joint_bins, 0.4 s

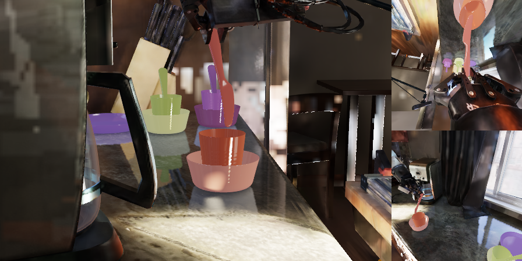R joints -4 -17 33 -136 -42 101 116, 428 35 244, 14 -76 -64, 97 24 -8, 22. Camera 479 1007 271, -2 -98 -19, -100 2 0

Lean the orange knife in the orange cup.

130 130 132 128 127 125 133 1
